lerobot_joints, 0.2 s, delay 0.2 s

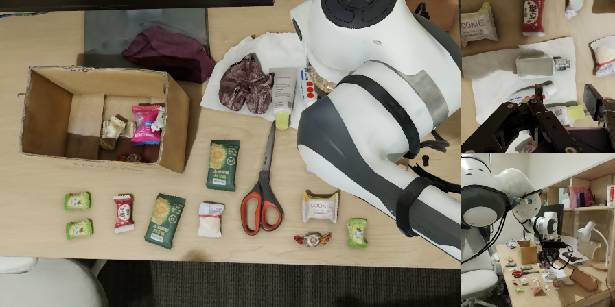R joints -42 56 60 -93 -52 117 -28, 678 54 98, 0 2 -100, -88 48 1, 49. Camera 469 132 868, 19 12 -97, -14 -98 -15
{"j1.pos": -42.2, "j2.pos": 56.1, "j3.pos": 60.2, "j4.pos": -92.5, "j5.pos": -51.9, "j6.pos": 116.5, "j7.pos": -28.3, "grip.pos": 55}

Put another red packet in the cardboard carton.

{"j1.pos": -46.5, "j2.pos": 55.2, "j3.pos": 58.4, "j4.pos": -95.9, "j5.pos": -53.0, "j6.pos": 119.8, "j7.pos": -27.4, "grip.pos": 55}
